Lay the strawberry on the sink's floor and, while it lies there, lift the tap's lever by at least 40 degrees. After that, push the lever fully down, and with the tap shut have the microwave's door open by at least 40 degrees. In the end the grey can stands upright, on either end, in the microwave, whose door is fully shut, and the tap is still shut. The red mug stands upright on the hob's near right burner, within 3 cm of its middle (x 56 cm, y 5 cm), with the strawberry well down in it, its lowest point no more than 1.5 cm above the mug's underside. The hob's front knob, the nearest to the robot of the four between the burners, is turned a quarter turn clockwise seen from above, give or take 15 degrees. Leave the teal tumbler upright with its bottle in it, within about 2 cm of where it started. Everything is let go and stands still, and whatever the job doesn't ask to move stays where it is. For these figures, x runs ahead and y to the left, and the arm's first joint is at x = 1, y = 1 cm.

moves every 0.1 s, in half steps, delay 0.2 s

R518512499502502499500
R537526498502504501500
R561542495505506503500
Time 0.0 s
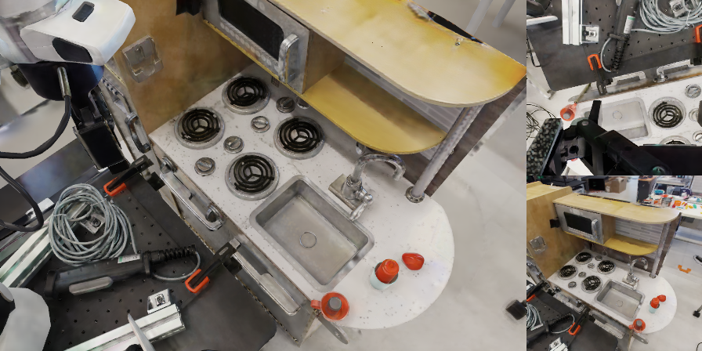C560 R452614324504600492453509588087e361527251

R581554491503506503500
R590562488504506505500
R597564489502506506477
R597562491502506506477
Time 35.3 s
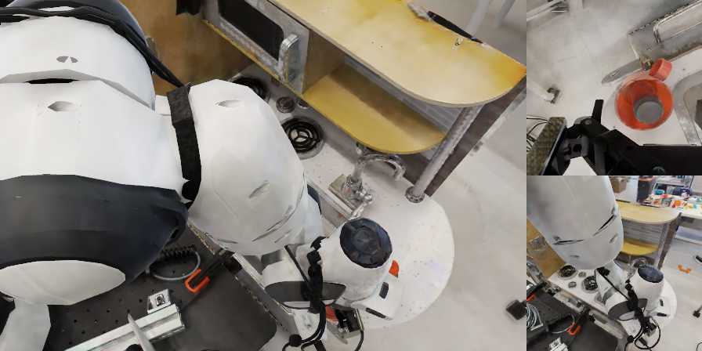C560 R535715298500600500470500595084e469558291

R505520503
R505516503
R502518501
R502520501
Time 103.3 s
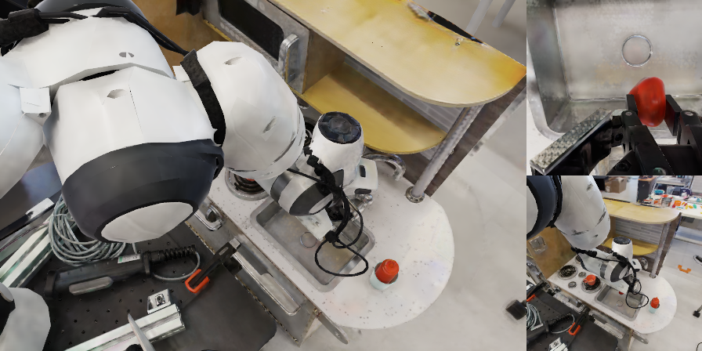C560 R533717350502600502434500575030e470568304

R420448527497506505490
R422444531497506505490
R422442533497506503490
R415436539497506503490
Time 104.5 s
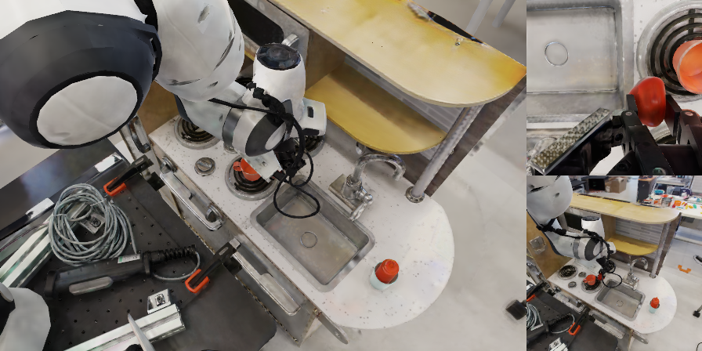C560 R509703372501600502433500574030e457553315

R436470516497508503490
R450470506497506503490
R458476500497506503490
R465480494497506503490
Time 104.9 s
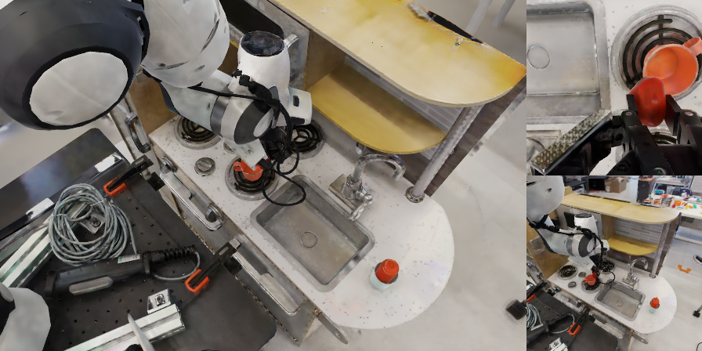C560 R502703377501600501433499574030e455552317

R466482491497508503490
R467486493497508503490
R467488495498506501490
R468490497498506501490
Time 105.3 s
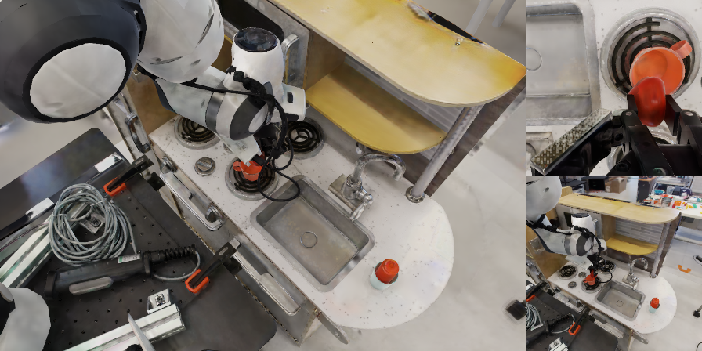C560 R500703379500600501433499574030e454552319

R470494496498506501490
R474494495498506501490
R479492493498506501490
R483492490500506500490
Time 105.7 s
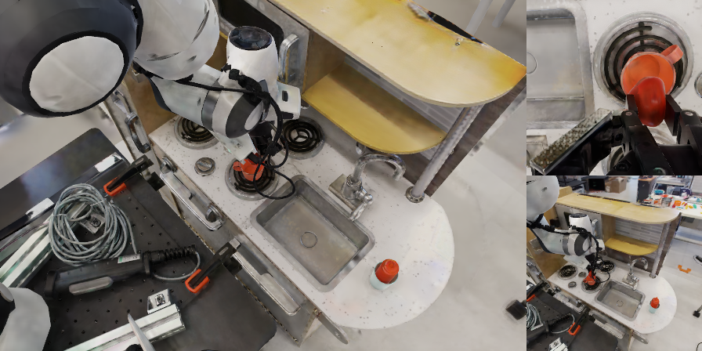C560 R497703380500600501433500574030e453552320

R485492490500506500490
R487492489500506500490
R485490492500506500490
R488490493
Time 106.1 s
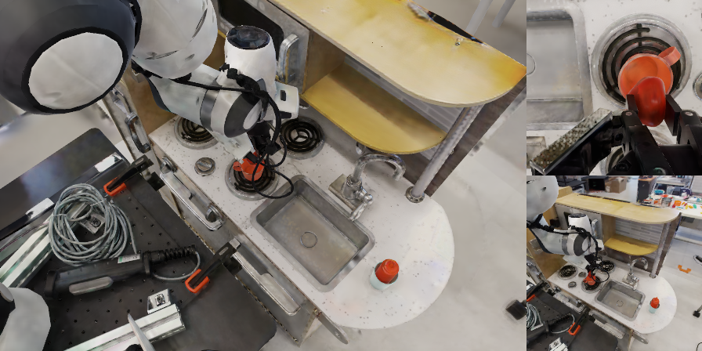C560 R497704380500600500433500574030e452552320

R490488495
R494486493
R496486495
R499486496
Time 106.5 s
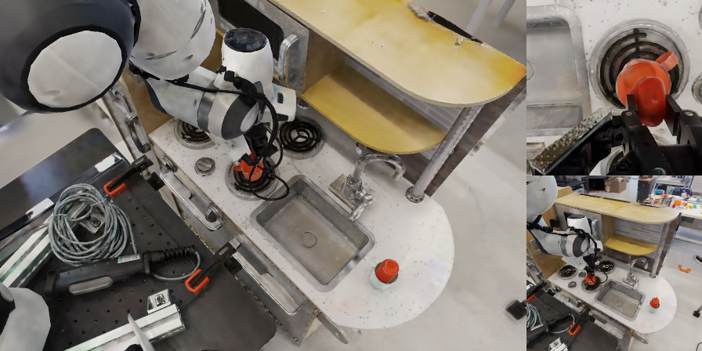C560 R495704379500600500435500576030e452551320

R499492498
hold
hold
R498504501
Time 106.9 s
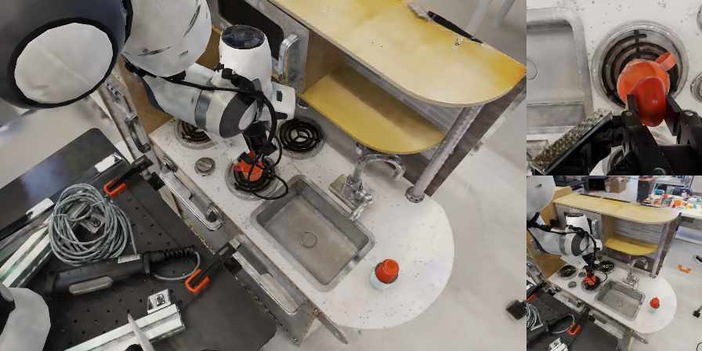C560 R495702379500600500435500576030e451550320

R500504500
hold
hold
hold
R501504502
R501504502
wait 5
R501516502
R501530502
R501540504
R504548505
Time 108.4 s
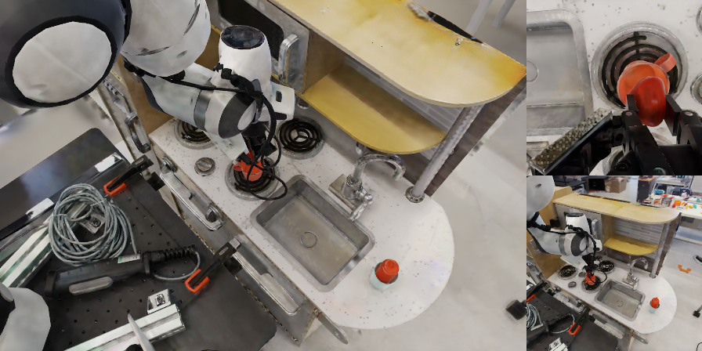C560 R495703378500600500435500576030e451550320

R507544510
R510536512
R510524514
R512514513
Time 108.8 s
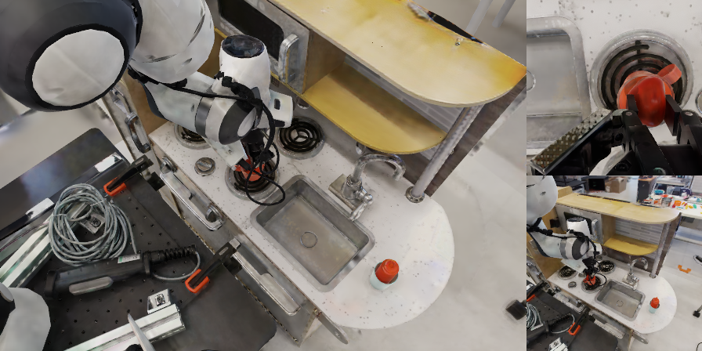C560 R493708377499600498435500576030e452553322

R512506511503500497514
R510504512503500497511
R509504510504500499511
R509504508504500499505
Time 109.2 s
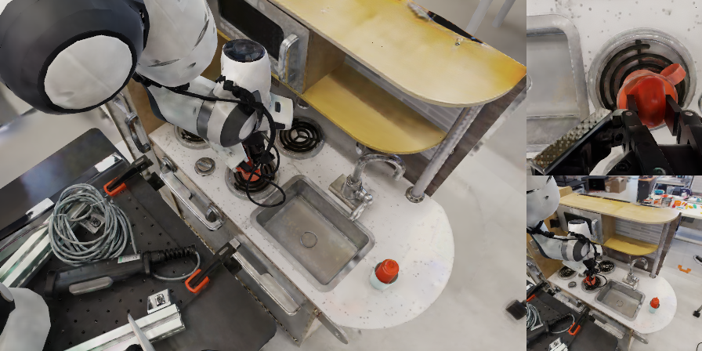C560 R494710378499600499435500576033e453555322

R507504508
R506504505
R503480503
R502456499
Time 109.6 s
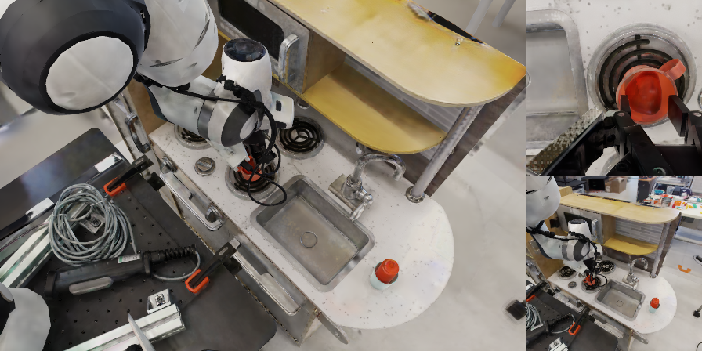C560 R494710379499600499435500576041e453555323

R473450487499490502500
R444448470497478505500
R433454461495476506500
R415468464493470506500
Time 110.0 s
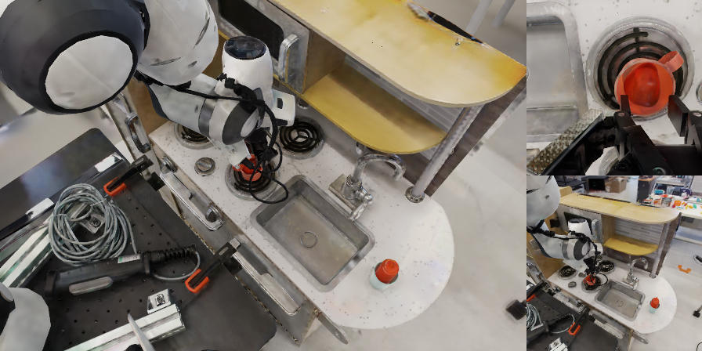C560 R495708380500600501434500575041e453555322

R407478473491464505500
R410486482491464505500
R409488503490460503525
R412486519488458503525
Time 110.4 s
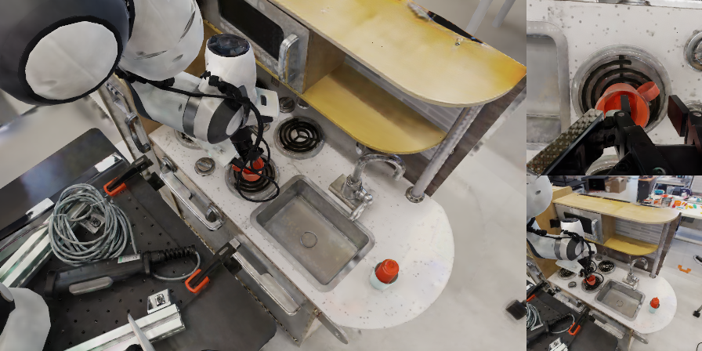C560 R484707378497600498425499566041e450551322

R425482522488462501524
R435486519488456501510
R446488516488452501500
R459508510490454503500
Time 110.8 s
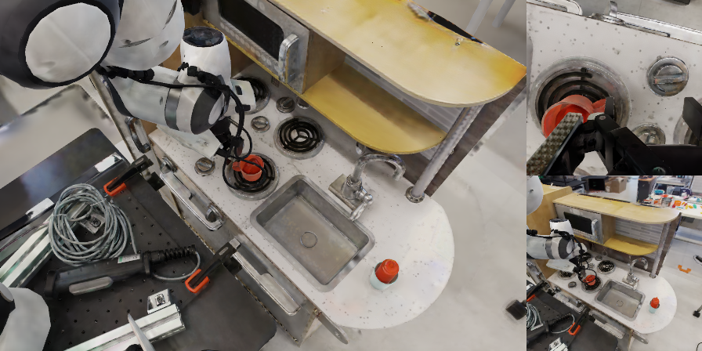C560 R472708383495600495415498553066e447551325

R471528506490458503500
R484530501492470500500
R491542498494480500500
R497544497496488499500
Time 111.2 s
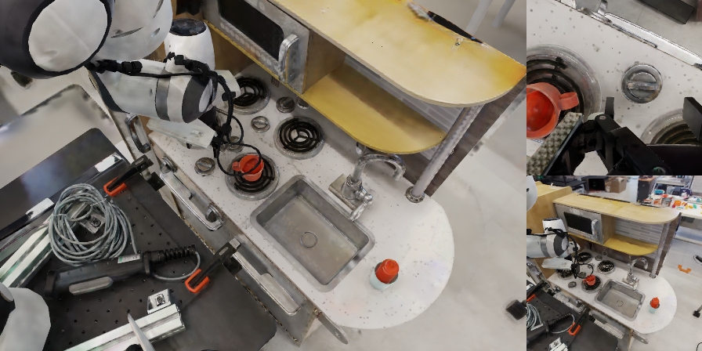C560 R465710385495599491406498535066e446552328

R503542495496490499500
R507534496497492497500
R508528498497492497500
R506522500499492496500
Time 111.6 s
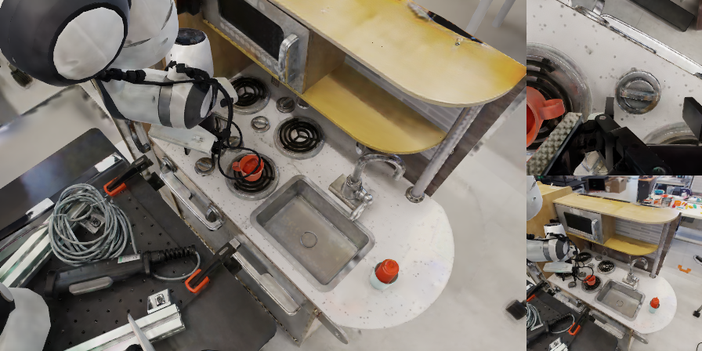C560 R463716385494599489405498532066e447557330

R504520501499492496500
R504518501499492496500
R504514499499494496500
R504514499499494498500
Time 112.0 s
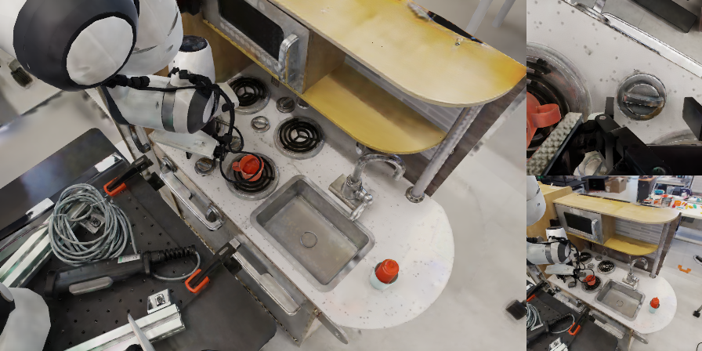C560 R464720385494599489405498531066e448560332

R506514498499494498500
R506510498501494498500
R506506498501494496500
R504502499501494496500
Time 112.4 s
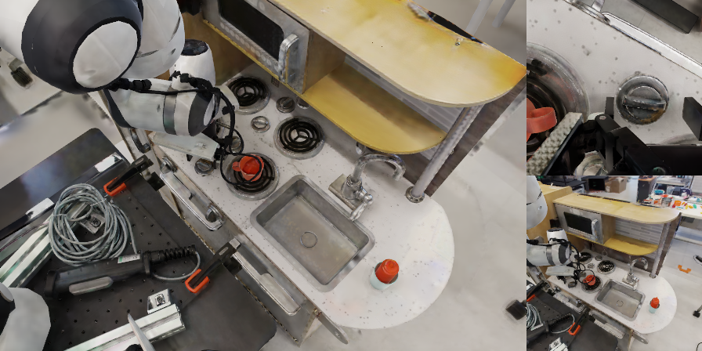C560 R464722385494599488405498531066e448562333

R504498499499494496500
R504496499499494496500
R504496499499494496500
R503496497
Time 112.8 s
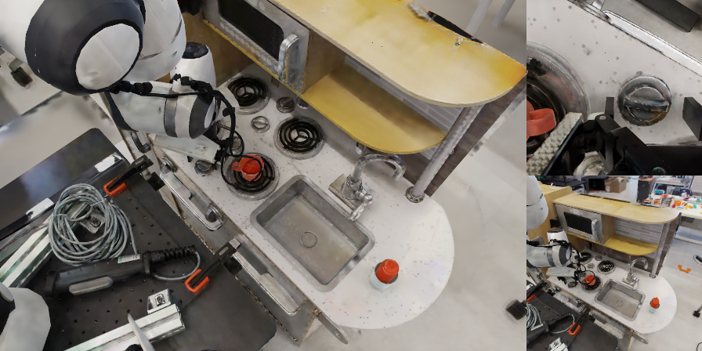C560 R464723385495599489405498530066e448563333

R501496498
R499496498
R499496498
R499496498
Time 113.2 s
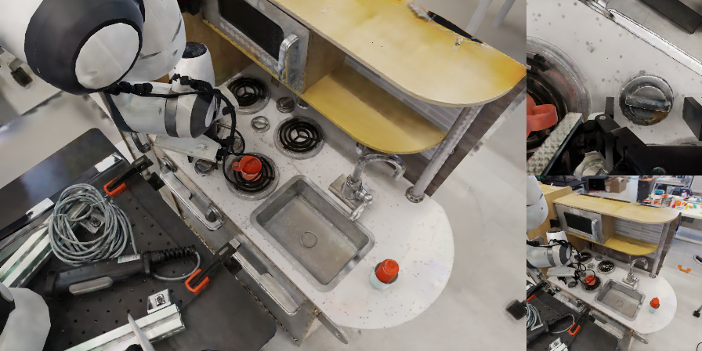C560 R464723385496599489404499527066e448563333

R499496498
R499496498
R499496498
R499496498
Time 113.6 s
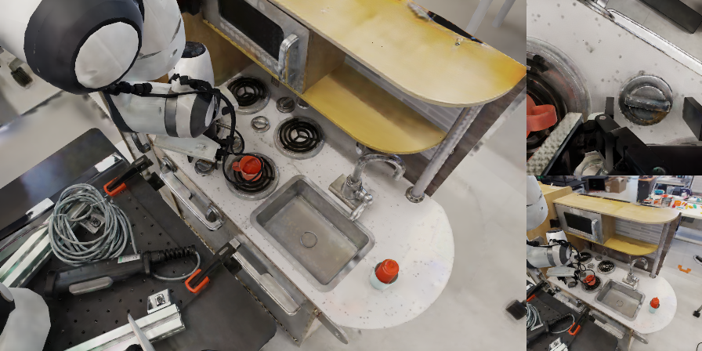C560 R464723385496599489404500528066e448563334

R499496498
R499496498
R499496498
R499496498
R499496498
R499496498
R499496498
R499498496
R499498496
R499500496
R499500496
R498498494499500502460
R496498493499500502460
R498498494500500500460
R499498496501500502460
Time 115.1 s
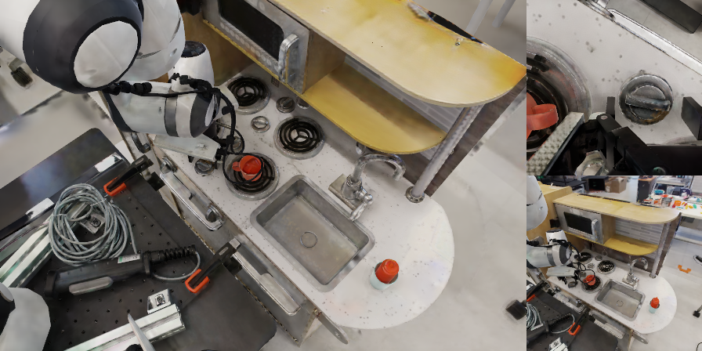C560 R464723385496599488404500528056e448563333

R497498497501510502460
R497498497501518502460
R497498497501532502460
R497498497501544502490
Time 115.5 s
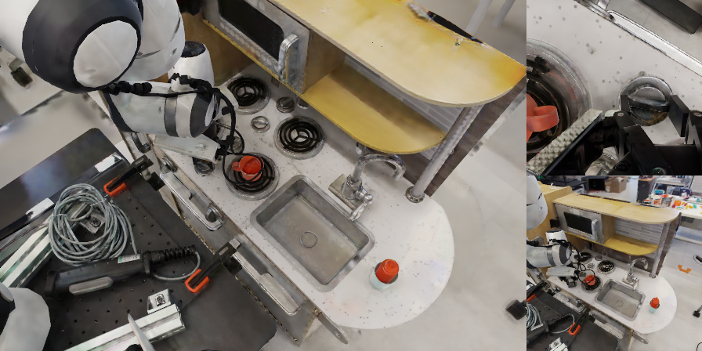C560 R464723385496599488404500529042e448563333

R497498497501554502490
R495498497501558502490
R495498497501558502490
R495498497501558502490
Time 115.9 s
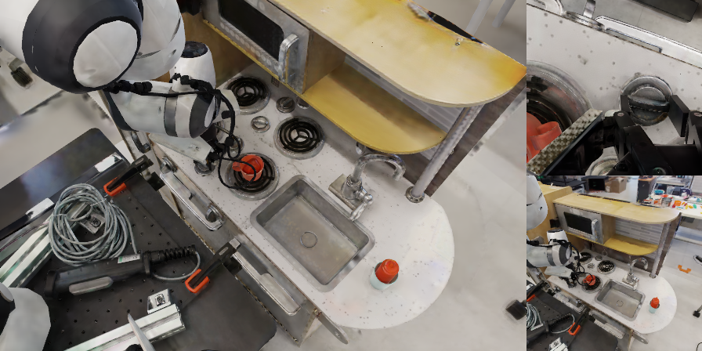C560 R464723385495599489412501548042e448563333

R495498497501560502490
R495498497501560502490
R496498499501560502490
R496498499501558502490
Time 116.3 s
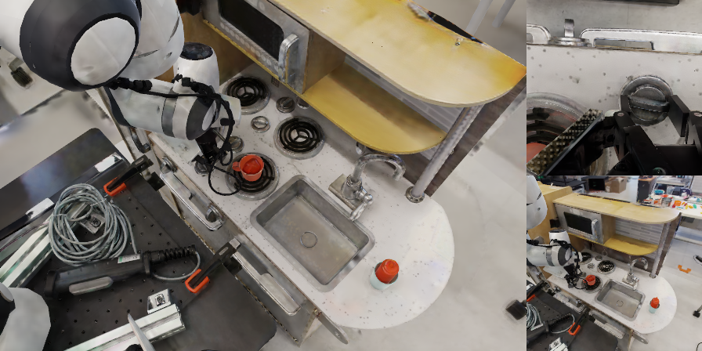C560 R464723385492599491429501571042e447562334

R496498499501558502490
R496498499502560499490
R496498499502560499490
R494498500502560499490
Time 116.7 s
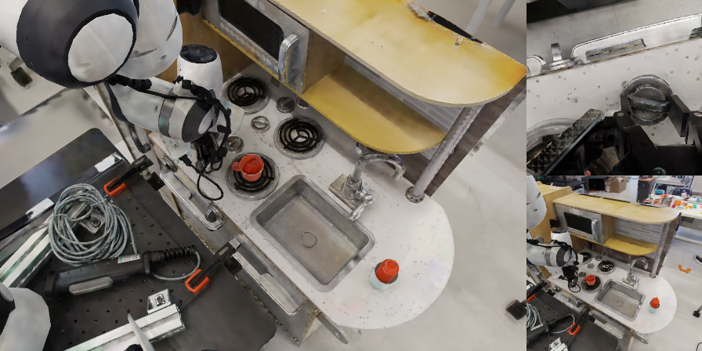C560 R464723385489599493452501588042e447562334

R494498500501558502490
R494498500501558502490
R494498500501558502490
R494498500500560500490
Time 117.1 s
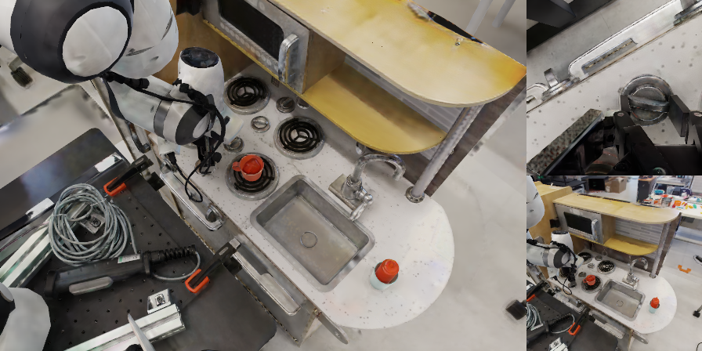C560 R464723385488599497479501598042e445562335

R494498502502560499490
R494498502502560499490
R494498502502550499490
R494498502502542501490
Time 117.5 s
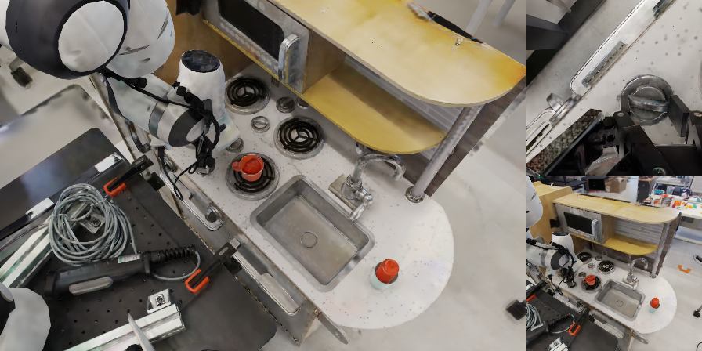C560 R464723385488599500508501600042e444561336

R494498502502528501490
R494498502502518501490
R494496502502510501514
R494494502502506501514
